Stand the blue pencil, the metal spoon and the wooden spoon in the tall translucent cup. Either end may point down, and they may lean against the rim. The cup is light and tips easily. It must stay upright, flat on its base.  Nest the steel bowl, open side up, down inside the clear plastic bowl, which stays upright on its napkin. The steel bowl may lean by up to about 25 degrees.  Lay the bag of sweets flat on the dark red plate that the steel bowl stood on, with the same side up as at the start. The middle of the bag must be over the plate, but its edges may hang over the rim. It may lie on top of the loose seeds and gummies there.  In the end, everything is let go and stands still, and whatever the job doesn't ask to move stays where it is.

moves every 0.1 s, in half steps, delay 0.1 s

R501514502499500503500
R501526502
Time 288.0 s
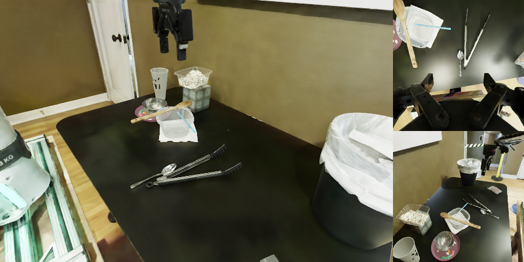C534 R485533378505600500557498418088e386434314

R501562502496500509492
R502590504494500514492
R501632506492500520486
R501662506491498522492
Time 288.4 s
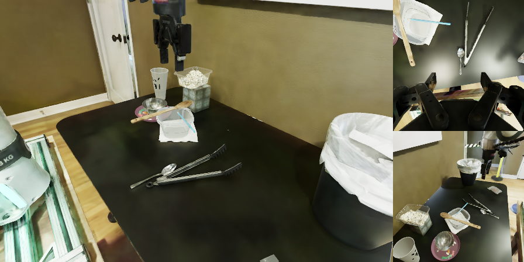C534 R484543378499600497557498418078e392434318

R496684506488498526485
R493694504489498528492
R490698503490498530487
R491698500490498530494
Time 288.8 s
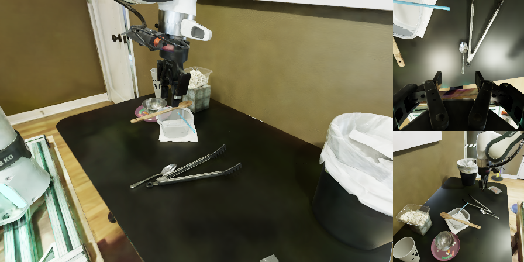C534 R481570377486599490557500418062e410435330

R494694501489498528491
R497690504489498528500
R500672504490498525500
R500654504491498522500
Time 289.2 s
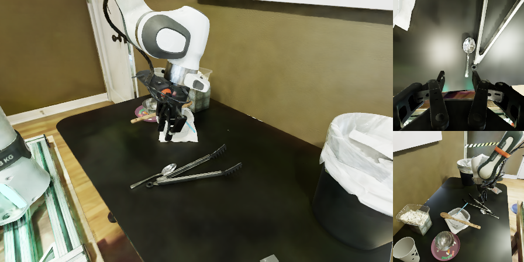C534 R476597375472595484557503418053e429443344

R499616503495498516500
R496584502496498511500
R501548506
R504520509
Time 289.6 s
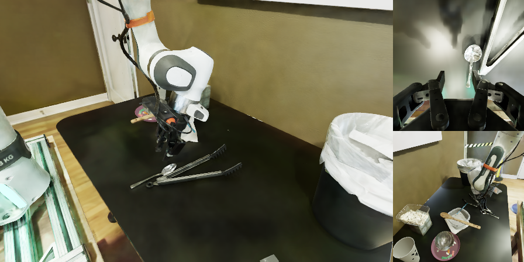C534 R474613373465591479557504418053e441452353

R509504513
R509498513
R508498512
R505498511
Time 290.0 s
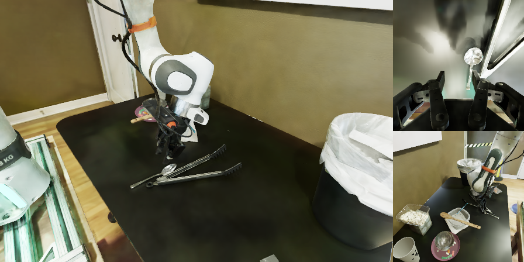C534 R474614374465591479558504418053e443454354

R504498509
R503500505
hold
hold
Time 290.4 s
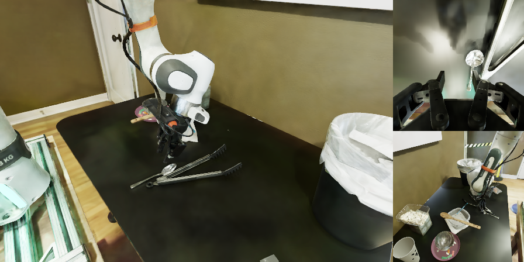C534 R475614375465592481558505419053e443454354

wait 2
R500510500
R500520500
R497544499
R496564497
R493566495
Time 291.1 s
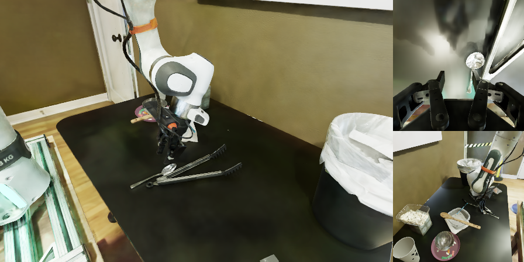C534 R475617375465592481558505419053e444456355

R490560494
R493540495
R496520496
R493508504501492502500
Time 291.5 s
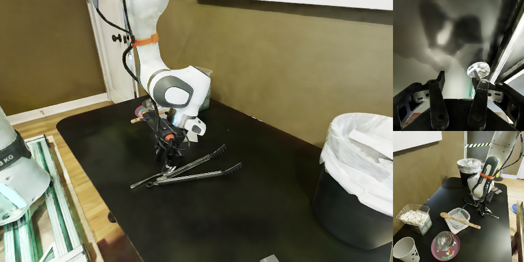C534 R473624374465592480558505419053e447460357

R488504508501486502500
R473504518500468500500
R457506526500454500500
R453506526499452498500
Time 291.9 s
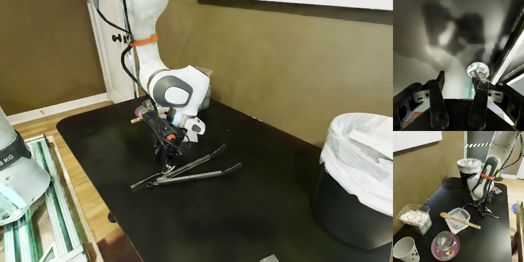C534 R472624375467592478566506425053e447460359

R450506521499458498500
R465504506497472499500
R478504496497484499500
R488488486497490499500
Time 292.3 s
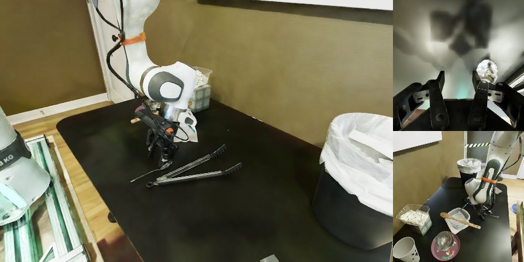C534 R467624380470592473576506436053e444460362

R497472481497494499500
R529450481496498496500
R555430481494502492500
R572428482491504491500
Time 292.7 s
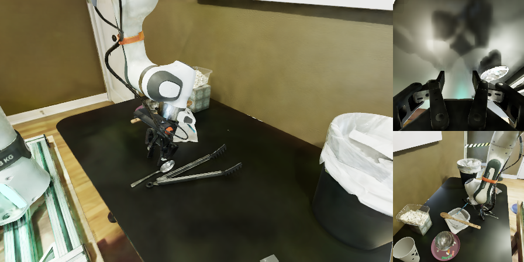C534 R467623380471592473577506437053e443459362

R578434486489506492500
R554454486490504494500
R530472485491502496500
R510484484490502498500
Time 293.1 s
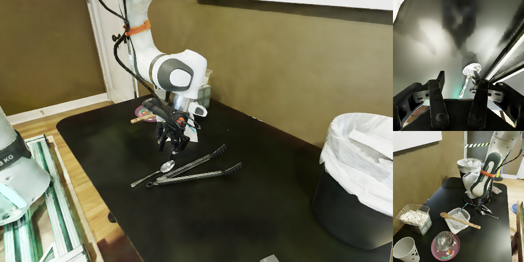C534 R477616380473593473576503435053e442456359

R503488483491502500500
R503488483491502500500
R504488485493500499500
R504490487495500498500
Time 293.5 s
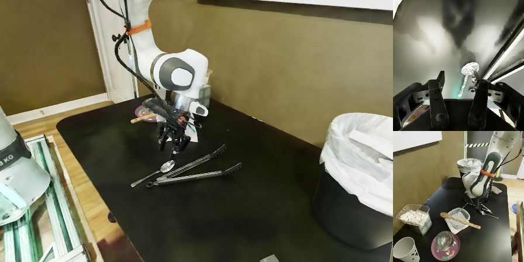C534 R477615379473592472576502435053e442456359

R504492491
R502492495
R499494498
R497496499
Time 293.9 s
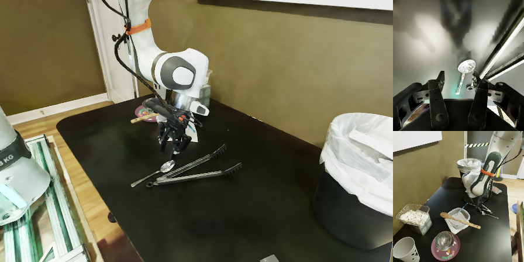C534 R478614378474592470576500434053e441456359

hold
hold
hold
hold
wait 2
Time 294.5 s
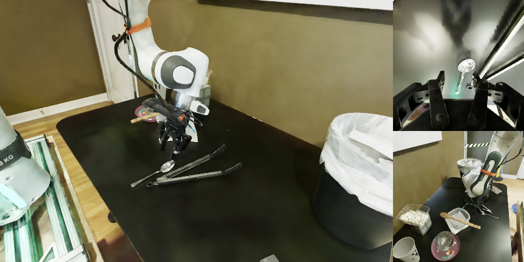C534 R478614378474592470576500434053e441455358

hold
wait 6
R515508504500508500500
R527516504500516500500
R545538504500524500493
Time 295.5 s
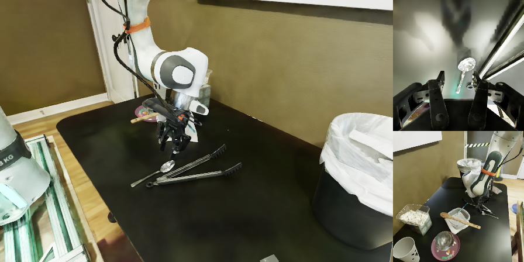C534 R478614378474592470575500433053e442456358

R560562508500532500493
R550576506501526502495
R534584505499518503500
R513568503499512503500
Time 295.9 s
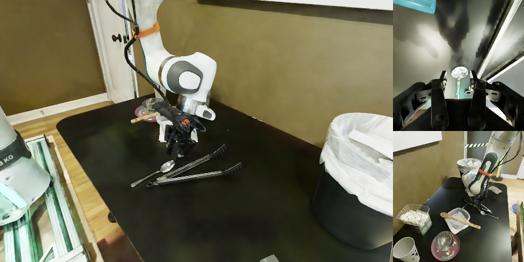C534 R484618377472592473568499426046e445459359

R496550502501508502500
R487532496501506502500
R477520489501506502500
R476514488501506502500
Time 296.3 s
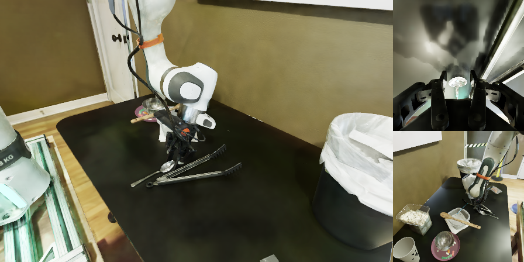C534 R483623376471592473566499425046e448463361

R476512488503506501500
R483508493503506501500
R490504498503506501500
R494502501503506501500
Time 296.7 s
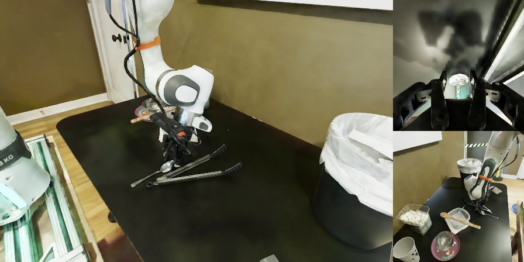C534 R480625374470592473566499425046e448463360

R496502502503506501500
R497502504503506501460
R499502503503506501460
R498502501503504501460
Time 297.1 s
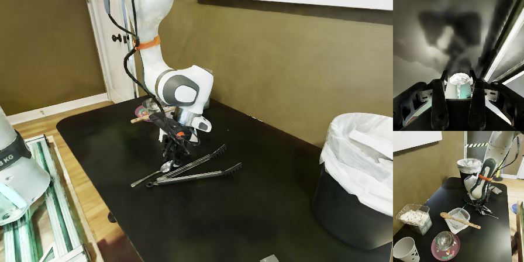C534 R480624374470592473565499424040e448463360

R497504499501502502463
R500504500501502502463
R500504500501500502463
R500504500
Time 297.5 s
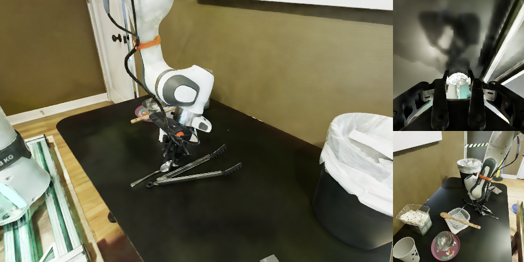C534 R480624374470592474564500423037e448462360

R500504500
R500504500
R500504500
R500504500
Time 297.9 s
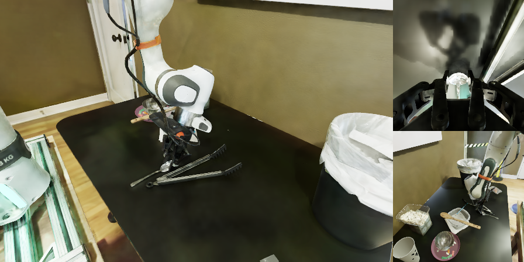C534 R480624374469592474564500423037e448462360

R500504500
R500504500
R500504500
R500504500
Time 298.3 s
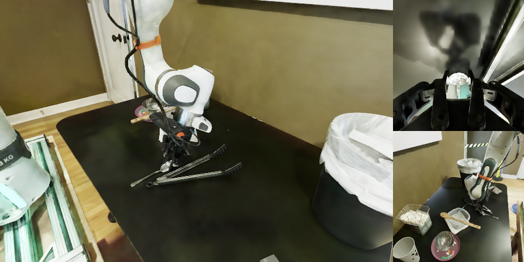C534 R480624374469592474565500424037e447461359

R500504500
R500504500
R500504500
R500504500
R500504500
R500504500
R500504500
R500504500
R497496499
R497486499
R494462510503500496490
R492436520507498492490
R489400546515494486490
R489366568524492477490
R487344598533488468490
R483332618539484462490
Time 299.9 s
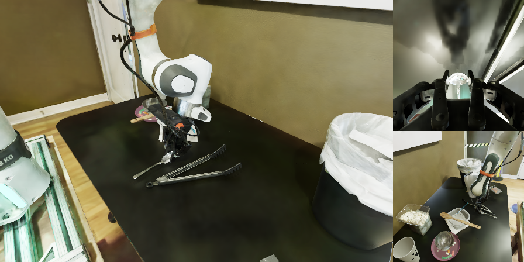C534 R481614383477596482567502426037e441455356

R476332631542482459490
R474338636544482458490
R471346638546482459490
R471354638546484459490
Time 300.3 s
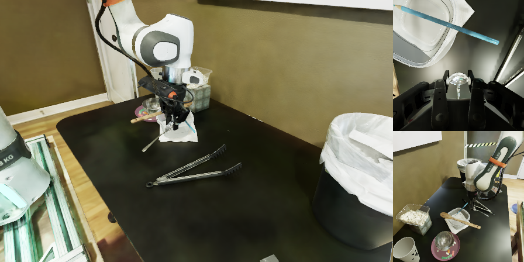C534 R480593406497600503574504433037e427443349

R470362640546482461490
R469368643546482461490
R467374649545482464490
R464380652543482465490
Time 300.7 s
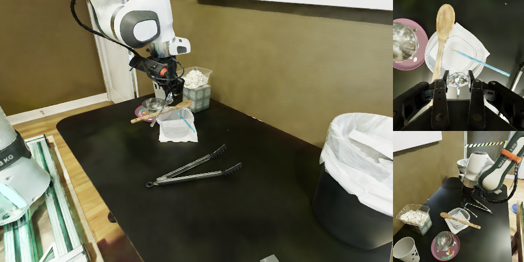C534 R478576430515595526581504441037e417439346

R462386656542484468490
R460390661541486470490
R460396670540486473490
R459404677540486473490
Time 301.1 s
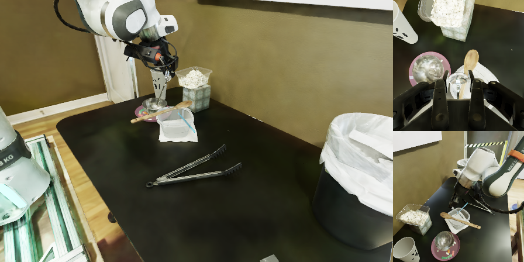C534 R472561452526585547586502449037e413439349

R456416685539488476490
R456426692538488477490
R453434696534490478490
R455436700532492479490
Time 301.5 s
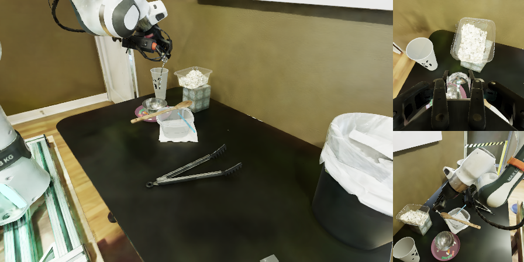C534 R465550478531572563589501455037e408443360

R455440700530492480490
R451442701529492481490
R456450681525492483490
R462454665521494485490
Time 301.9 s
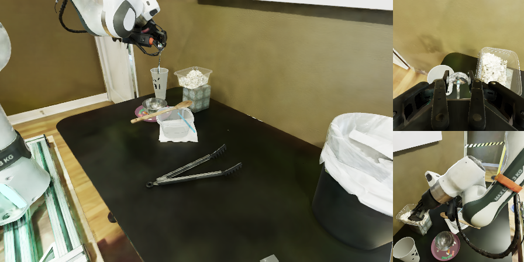C534 R457545504532561572591501459037e403451374

R472460628518496487490
R480464599514496488490
R488468566509498491490
R494468541508498494490
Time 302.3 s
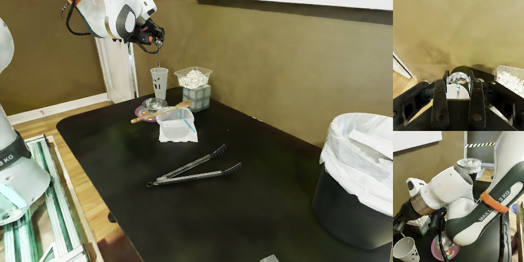C534 R453543517533556576592499460037e399458382

R496468524506500495490
R495468516
R493468513
R488470513
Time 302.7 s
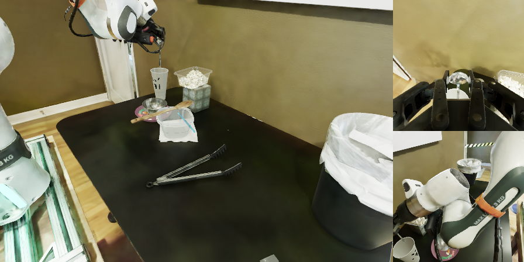C534 R454543520534555576592498460037e398461384

R487476511
R492484506
R496492502
hold
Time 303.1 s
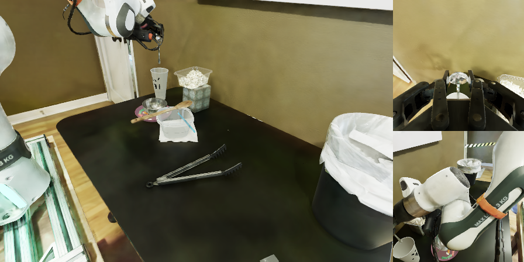C534 R452539522534553577592498461037e397460384

R504500496
R503502496
hold
hold
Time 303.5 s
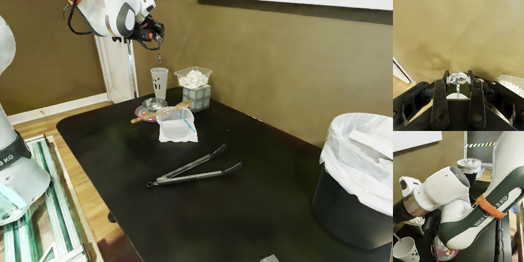C534 R453539522535553577592498460037e397461384

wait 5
R500516500
R500530504
R501566511496500502490
R504596516
R505624522498500501490
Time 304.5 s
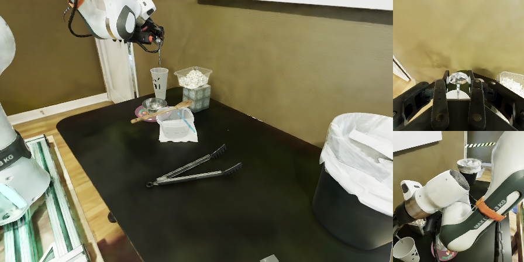C534 R452547521534556576592497460037e397464387

R506642526500500500490
R506644526501500502490
R505642524
R505618520501500502490
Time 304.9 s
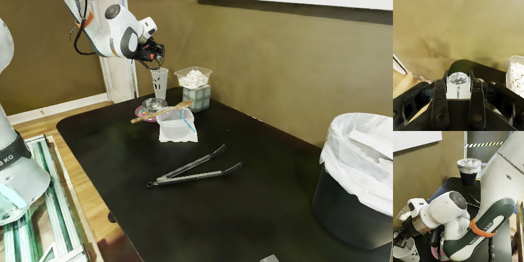C534 R453569521534558573592496460037e399473393

R505596515
R502562513
R499536512
R499516512
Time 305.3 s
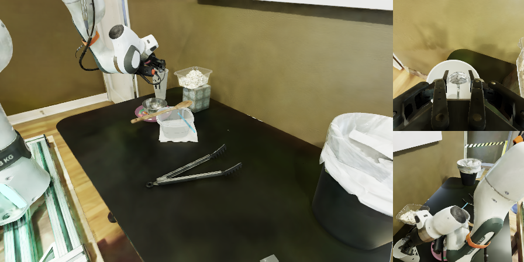C534 R453582520535559573592495460037e400482398

R499502512
R499496512
R497494513
R497496513504500503514
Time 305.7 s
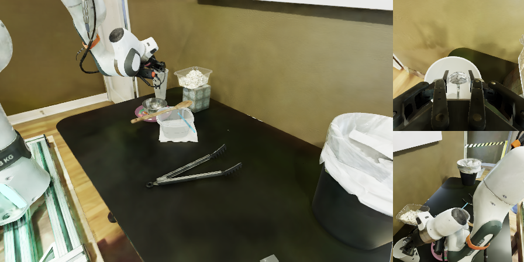C534 R453583519535559573592495460037e400483398

R497496513504500503508
R497496513504500503508
R497496513
R498498510
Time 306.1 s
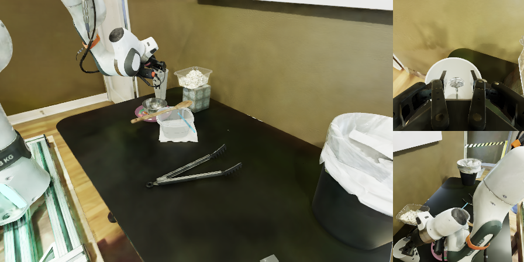C534 R453582520535559573592496460044e400483398

R499500507
R502504504
R502504504
hold
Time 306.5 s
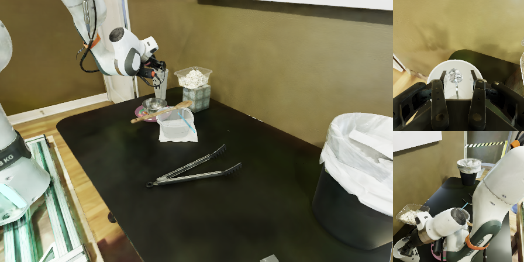C534 R453582521534558574592497460044e401484399

hold
hold
hold
hold
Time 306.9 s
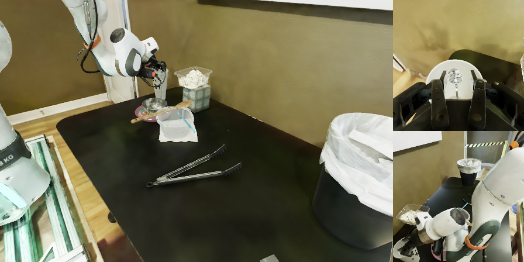C534 R453583521534558574592497460044e401484399

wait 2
R496492491
R494484483
R487468462499500503500
R483452439498502505500
R494440403496514520500
R506434374496524533500
